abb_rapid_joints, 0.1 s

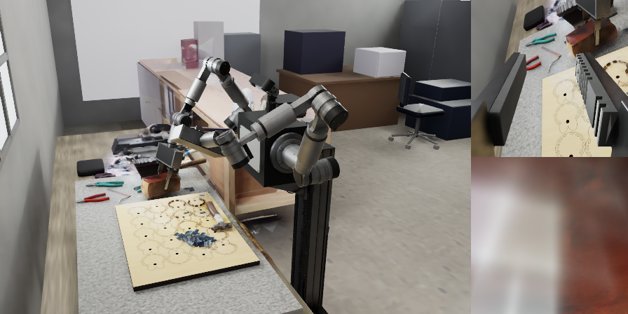R joints 51 109 -76 -105 16 -14 -6, 492 -273 56, 31 10 -94, -27 96 1, 74. L joints -84 59 100 -108 -43 -71 -38, 490 200 388, 16 -92 -35, -88 2 -47, 28. Torso joints 648. Base. Head 0 51. Camera 790 1516 835, -32 -88 -34, -94 34 0
T_ROB_R: MoveAbsJ [51.2,109.4,-76.3,-104.9,15.6,-14.1,-6.4], vmax, fine, tool0;
T_ROB_R: g_MoveTo 74.1;
T_ROB_L: MoveAbsJ [-84.0,59.0,100.0,-108.4,-43.1,-71.3,-37.5], vmax, fine, tool0;
T_ROB_L: g_MoveTo 27.5;
Set_torso [648.4];
Set_base [0.0,0.0,0.0];
Set_head [0.0,51.5];

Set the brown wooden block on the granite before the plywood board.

T_ROB_R: MoveAbsJ [49.4,109.7,-76.3,-105.2,15.7,-12.0,-6.5], vmax, fine, tool0;
T_ROB_R: g_MoveTo 33.3;
T_ROB_L: g_MoveTo 26.0;
Set_head [0.0,51.4];
